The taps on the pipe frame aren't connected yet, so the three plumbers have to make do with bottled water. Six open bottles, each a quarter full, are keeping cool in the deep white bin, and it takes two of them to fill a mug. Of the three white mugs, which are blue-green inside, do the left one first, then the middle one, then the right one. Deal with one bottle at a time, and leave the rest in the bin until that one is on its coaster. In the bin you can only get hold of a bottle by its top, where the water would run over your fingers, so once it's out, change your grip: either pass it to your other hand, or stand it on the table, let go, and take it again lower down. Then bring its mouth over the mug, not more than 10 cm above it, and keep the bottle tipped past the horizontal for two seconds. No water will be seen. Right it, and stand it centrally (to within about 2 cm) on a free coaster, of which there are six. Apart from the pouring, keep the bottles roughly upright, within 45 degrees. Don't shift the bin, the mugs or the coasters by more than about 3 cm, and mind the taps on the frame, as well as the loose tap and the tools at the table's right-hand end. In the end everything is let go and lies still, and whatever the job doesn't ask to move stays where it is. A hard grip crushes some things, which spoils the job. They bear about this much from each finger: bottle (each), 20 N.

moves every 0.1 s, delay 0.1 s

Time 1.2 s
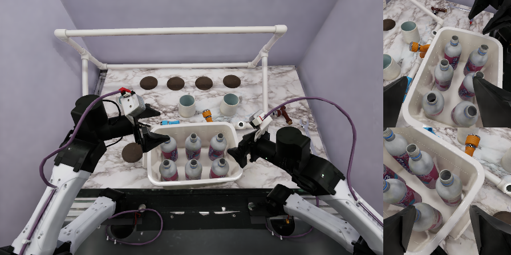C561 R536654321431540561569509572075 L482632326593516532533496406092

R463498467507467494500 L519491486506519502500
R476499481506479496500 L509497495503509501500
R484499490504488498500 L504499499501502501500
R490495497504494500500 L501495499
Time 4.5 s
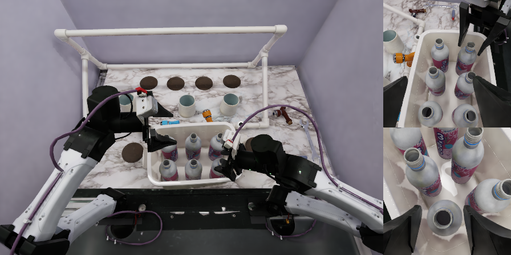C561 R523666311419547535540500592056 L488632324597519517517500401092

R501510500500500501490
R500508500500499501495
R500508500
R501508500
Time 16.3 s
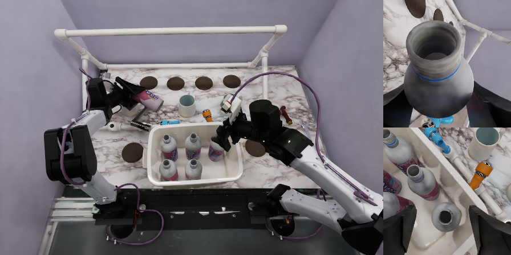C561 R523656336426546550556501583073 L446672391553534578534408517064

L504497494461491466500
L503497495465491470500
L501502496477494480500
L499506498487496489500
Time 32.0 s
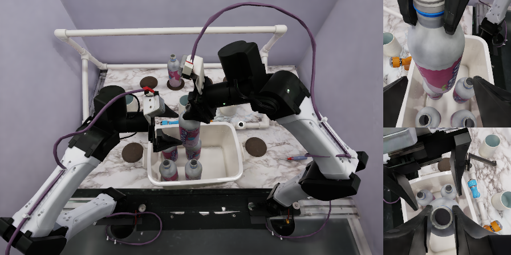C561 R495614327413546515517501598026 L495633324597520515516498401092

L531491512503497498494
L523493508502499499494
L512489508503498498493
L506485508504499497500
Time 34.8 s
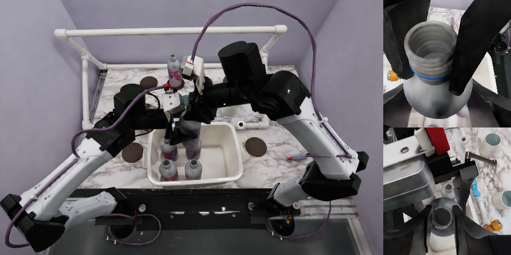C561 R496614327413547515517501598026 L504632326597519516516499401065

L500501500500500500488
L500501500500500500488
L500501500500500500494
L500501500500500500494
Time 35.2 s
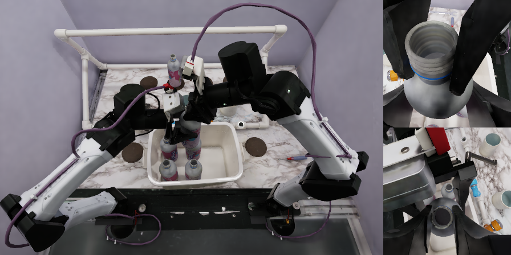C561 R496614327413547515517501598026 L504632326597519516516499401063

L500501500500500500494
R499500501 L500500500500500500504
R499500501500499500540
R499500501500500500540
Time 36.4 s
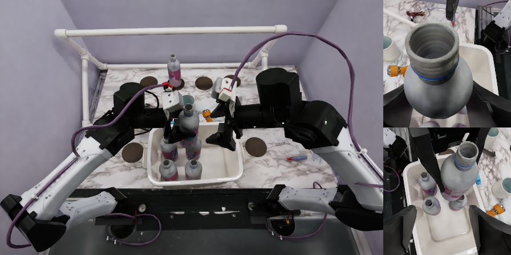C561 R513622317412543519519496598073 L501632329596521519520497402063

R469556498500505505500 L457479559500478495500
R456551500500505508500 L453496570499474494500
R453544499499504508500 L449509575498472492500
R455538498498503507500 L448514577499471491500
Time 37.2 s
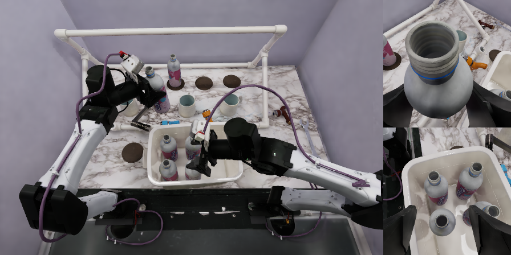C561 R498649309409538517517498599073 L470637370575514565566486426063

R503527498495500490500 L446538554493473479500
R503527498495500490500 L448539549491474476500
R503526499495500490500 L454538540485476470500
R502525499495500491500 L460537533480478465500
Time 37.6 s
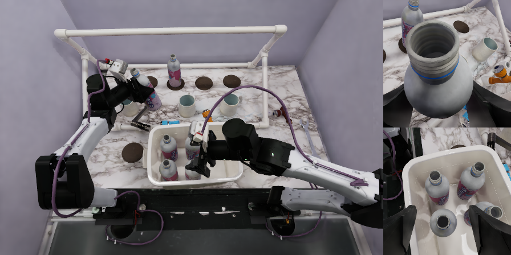C561 R497649309409538516517498599073 L454655385558513580578465449063

R502525499496500491500 L472534520471481460500
R502524499496500491500 L483533511463485457500
R502522499496501492500 L493525503459487455500
R503517499497501494500 L500519498456489455500
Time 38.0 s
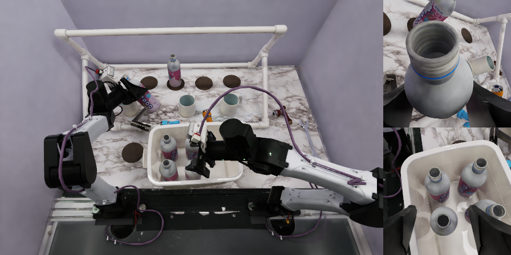C561 R497653309411542515517499599073 L445669391548521585568429479063

R502509499498501497500 L504508498456489455500
R501503500 L505497498458489455500
L504490500460488457500
L503489499460487458500
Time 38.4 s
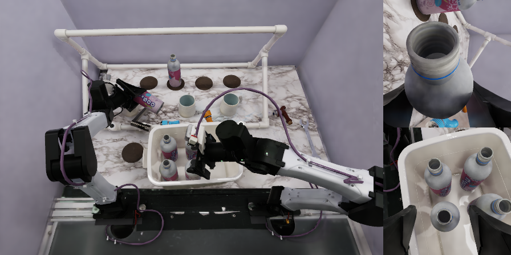C561 R498656309413547514517501599073 L445674391549535580536408518063

L502489501463488462500
L502489501466488466500
R499498500 L500492501477492477500
L499496502487495486500
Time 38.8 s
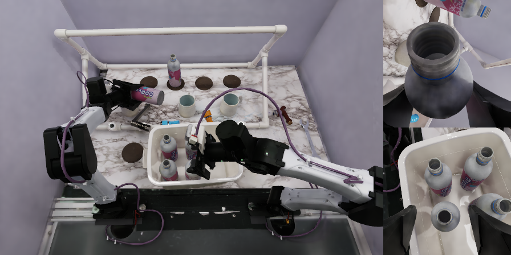C561 R498656308413547514517501599073 L445673392551543574503413548063

L499497501494498492500
L500496501497499495500
R500498501 L501495500498500496500
L501494500498500496500
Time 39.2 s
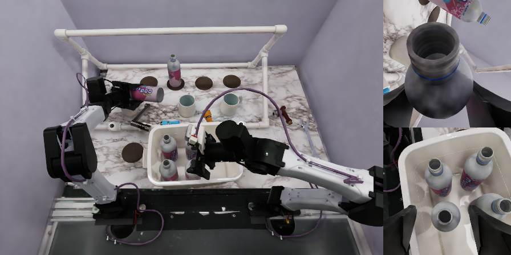C561 R498656308413547514517501599073 L445673392551545573496416554063

L501494500498501496500
L501494500498501497500
L501494500499501497500
L501495500
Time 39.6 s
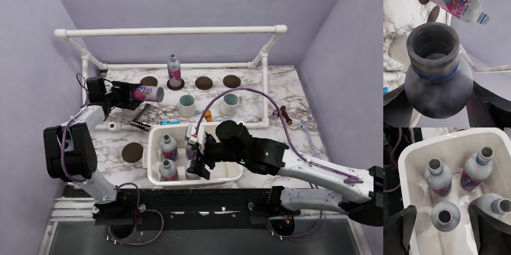C561 R498656308413547514517501599073 L445673392551545573495417555063

L501496500
L500497500
L500498501
hold
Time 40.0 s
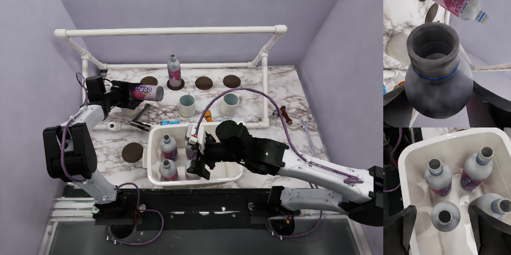C561 R498656308413547514517501599073 L445671392553544572494417555063

hold
L500502500
hold
hold
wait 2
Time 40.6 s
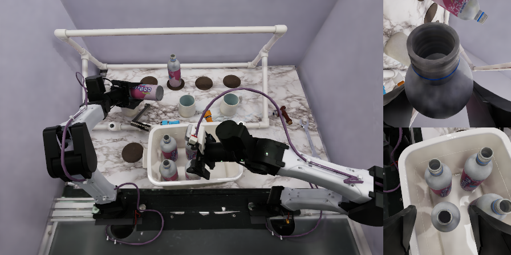C561 R498656308413547514517501599073 L445671392553544572494417555063

hold
hold
hold
hold
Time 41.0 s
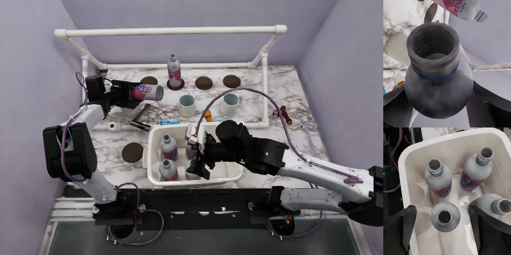C561 R498656308413547514517501599073 L445671392553544572494417555063

hold
hold
hold
hold
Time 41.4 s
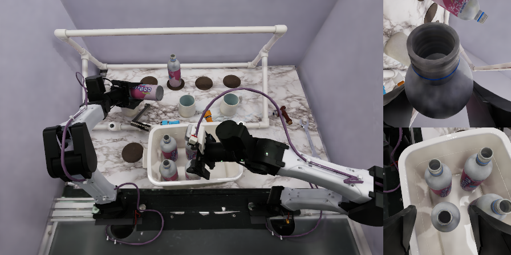C561 R498656308413547514517501599073 L445671392553544572494417555063

hold
hold
hold
hold
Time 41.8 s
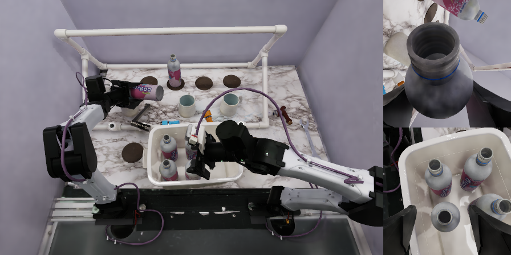C561 R498656308413546515517501599073 L445671392553544572494417555063

hold
hold
hold
L499502504508500510500
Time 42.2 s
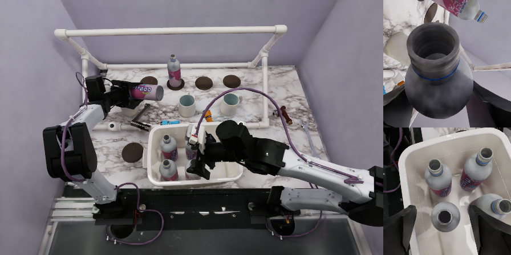C561 R498656308413546515517501599073 L445671392553544572494417555063

L497504508517501520500
L497506511525501532500
L497507511530501539500
L499505510531501543500
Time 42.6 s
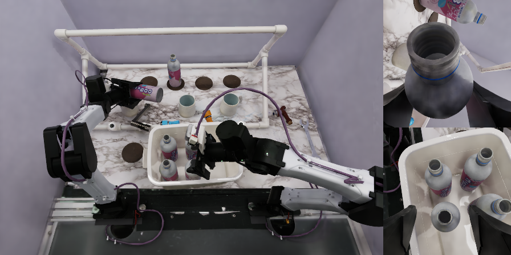C561 R498656308413546515517501599073 L444674394546543578511410543063

L497498510533500545500
L492486511535498545500
L489477511537496545500
L486465513538495545500
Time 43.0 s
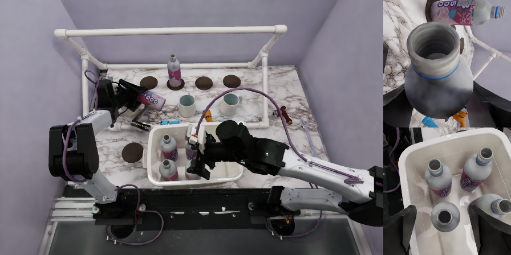C561 R498656308413546515517501599073 L445680395534540585547414522063

L484456516539494546500
L484447527537493546500
L485441534535493546500
L488450545529493543500
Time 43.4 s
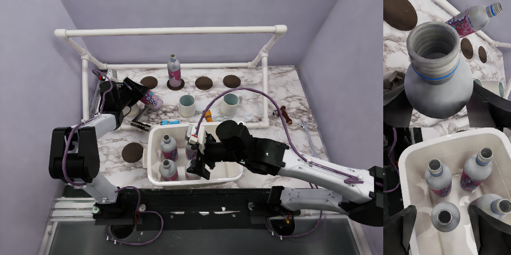C561 R498656308413546515517501599073 L444677398524530593573432503063

L490457557524494541500
L488476571518494539500
L486497575512494539500
L484508575507494536500
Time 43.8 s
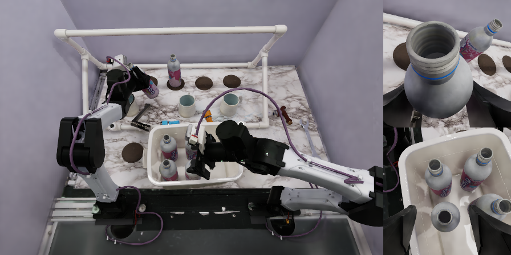C561 R498656308413546515517501599073 L444671415516520597592463492063

L483512573504494534500
L486505563504494528500
L489497555504495523500
L494496539505496515500
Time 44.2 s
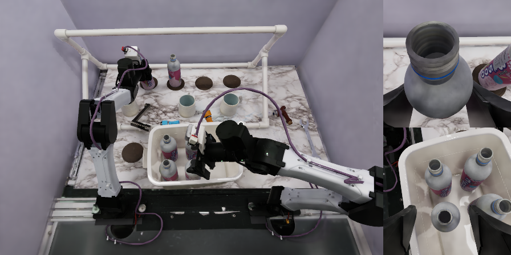C561 R498656308413546515517501599073 L441681436510523597599489492063

L498497528505497509500
L499494515505497505500
L499489509505496504500
L499481507506496503500
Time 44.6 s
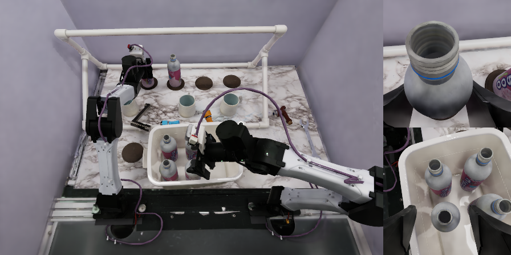C561 R498656308413546515517501599073 L440686443509526596600497492063

L499475507507496503500
L499475507507496503500
L498475507508496503500
L498477506507497502500
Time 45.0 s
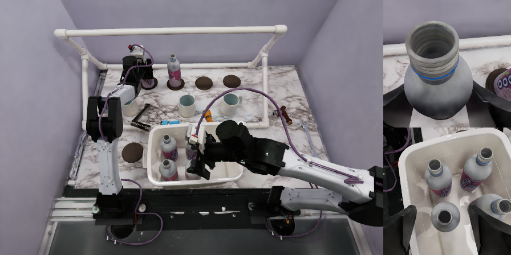C561 R498656308413546515517501599073 L441686444508526596600497493063

L498482504506498502500
L498485503505498501500
L498487502504499500500
L499489501503500500500
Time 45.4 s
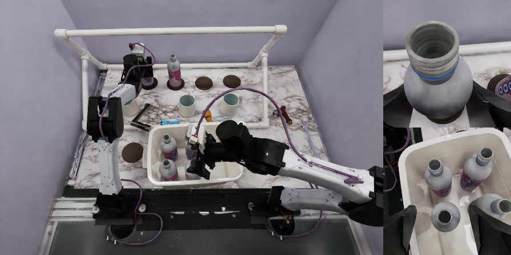C561 R498656308413546515517501599073 L440684445505523597600500495063

L501491501
L501493500
L501494500
L501495499
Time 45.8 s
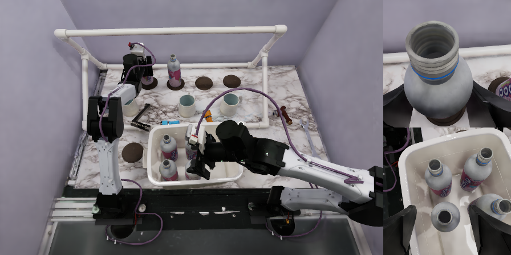C561 R498656308413546515517501599073 L440682445504521598600500495063

L501495499
L501496499
L501496499
L501496499
L500496499
L500496499
L500496499
L500496499
L500496499
L500496499
L500497500
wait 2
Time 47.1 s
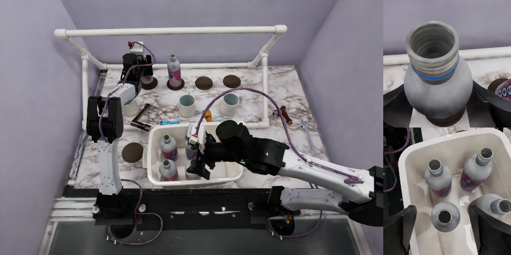C561 R498656308413546515517501599073 L440681445504520598600500495063

L500503500
L500503500
L500503500
L499502500
L500503500
L499503500
L499502500
R497508501501499502494 L499507500501500500500
R495516502502499504494 L500512501502500500500
R496528502502499503488 L500517501
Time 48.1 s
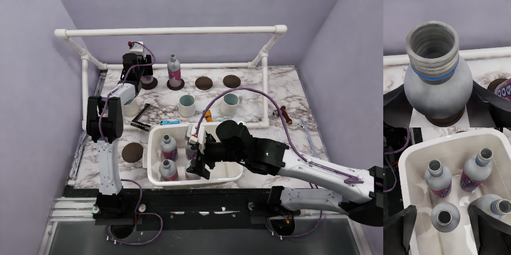C561 R498656309412545515517501599070 L440681445505520598600500495063

R498537501502499502488 L500522500
R500532501501499500488 L499529499499500500500
R502526500500499499488 L499536497496500500500
R501513501500499500488 L499539496494499500500
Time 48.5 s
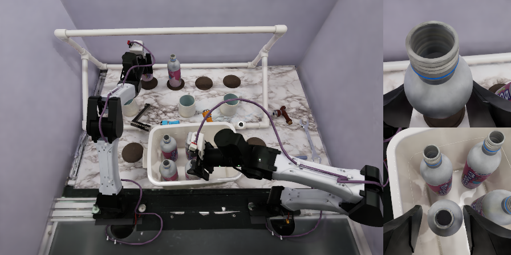C561 R498667308413546515517501599055 L440678446505515599600500495063

R501508501501499500491 L500540496494500500500
R501507500 L499540496494500500500
R501507499 L499540496494499500500
R501508498 L499539496494499500500
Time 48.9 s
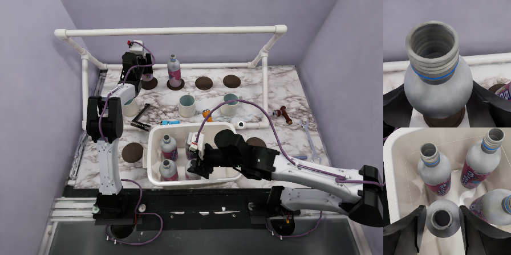C561 R498668309412546515518501598045 L440678446505515599600500495063

R502508498 L499539496494500500500
R502507498 L499537497494499500500
R501503499 L499530499495499500500
L500520499
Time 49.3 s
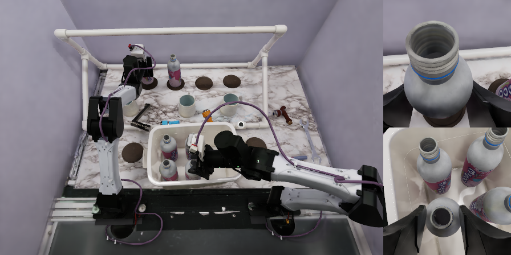C561 R499670309413547515517500599045 L440686445505519598600500495063

L499506500
hold
hold
hold
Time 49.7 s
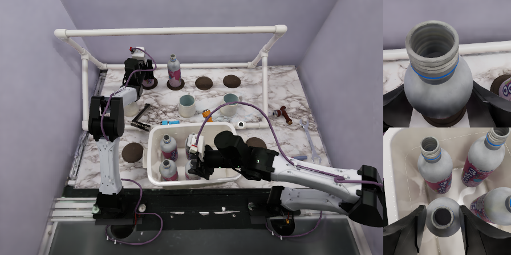C561 R498670308413546514516500599045 L440687445505520598600500495063

R500499500499500500494 L500501499500500500530
R500499500499500500494 L500501499500500500530
R500499500500500500488 L500502499499500500524
R499499500500501500488 L499508497496500500500
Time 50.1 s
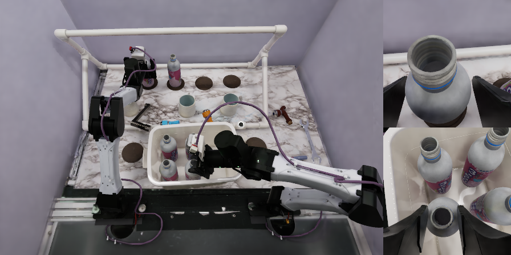C561 R499670309413546514516501599039 L440685446505516599600500495091

R499500500500501500488 L500510497496500500500
R500500500500501500488 L500509497496500500500
R500499501500501500488 L499509497496500500500
R500500501500501500488 L499509497496500500500
